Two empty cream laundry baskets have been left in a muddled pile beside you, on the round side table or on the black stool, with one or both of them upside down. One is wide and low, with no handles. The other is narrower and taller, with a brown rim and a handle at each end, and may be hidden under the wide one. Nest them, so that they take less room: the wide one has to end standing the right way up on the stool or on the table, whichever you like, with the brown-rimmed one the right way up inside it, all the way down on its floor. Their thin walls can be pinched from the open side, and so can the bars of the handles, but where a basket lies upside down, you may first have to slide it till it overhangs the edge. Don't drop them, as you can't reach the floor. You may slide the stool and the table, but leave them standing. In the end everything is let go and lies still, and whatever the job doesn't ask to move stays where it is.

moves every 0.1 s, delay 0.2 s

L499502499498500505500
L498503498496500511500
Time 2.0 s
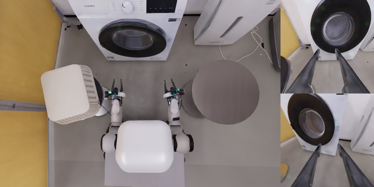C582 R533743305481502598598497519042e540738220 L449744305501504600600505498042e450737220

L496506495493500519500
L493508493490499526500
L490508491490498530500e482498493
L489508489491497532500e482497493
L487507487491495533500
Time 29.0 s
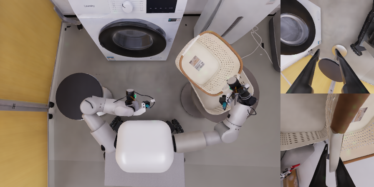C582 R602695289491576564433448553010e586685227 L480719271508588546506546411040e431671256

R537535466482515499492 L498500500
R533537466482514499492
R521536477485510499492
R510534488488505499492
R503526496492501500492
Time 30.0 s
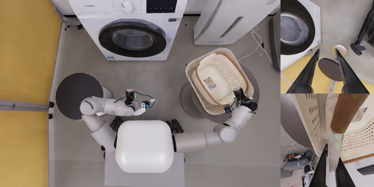C582 R623724270509595529453479586010e587688226 L479719271508589545506545411040e432669255

R500503499
R500503499
R500503499
R500503499
R500503499
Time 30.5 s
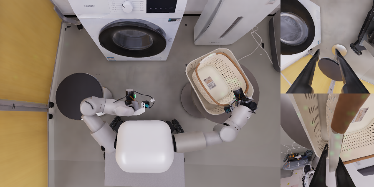C582 R623724270509595529453479586010e586689227 L479719271507589545506545411040e432668255

R499503499
R499503499
R500503499
R500502499
R500502499
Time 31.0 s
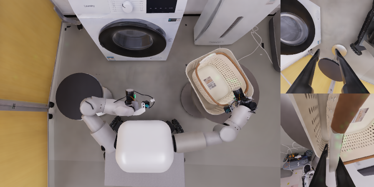C582 R623724270509595529453479586010e586689227 L479719271508589545506545411040e432667255

R500503499
R500501499499500500533
R500500499499500500533
R500499498499500500524
R500498498499500500506
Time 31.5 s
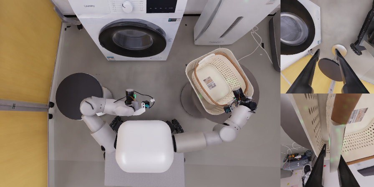C582 R623724270509595528453479586027e586689227 L479719271508589545506545411040e432667255

R500491497500500500500
R500484495
R499468492504500499500
R498455490507500499500
R498462489504500498500
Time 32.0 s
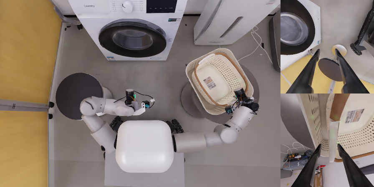C582 R622719269508595529453478585041e587687225 L479719271508589545506545411040e432667255

R498474489501500497500
R499488493
R500497498
hold
hold
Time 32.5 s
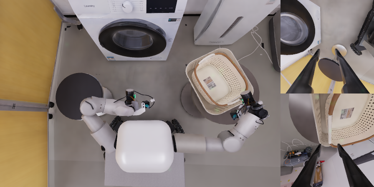C582 R621705265511593534452475584041e587682218 L479719271508589545506545411040e432667255

hold
hold
hold
hold
hold
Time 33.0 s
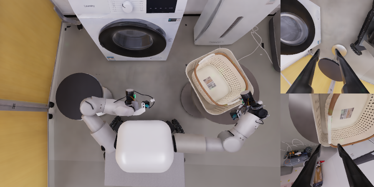C582 R621705265511593534452475584041e587682218 L479719271508589545506545411040e432667255

hold
hold
hold
hold
hold
